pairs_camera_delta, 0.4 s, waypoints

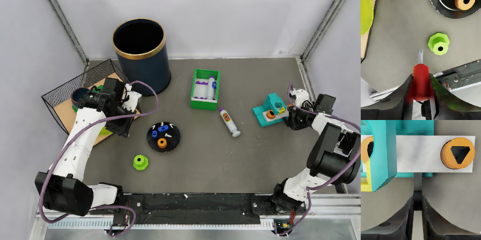R 474 8 1032, -16 -17 97, 96 -27 12, 12. L -207 46 870, 14 25 96, 91 36 -22, 22. Camera 965, -3 -48 -87

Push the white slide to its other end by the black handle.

R: position x=+13 y=-4 z=+1 rotation rx=+0.5 ry=+0.2 rz=-0.7 grip=-12 | L: grip=-22
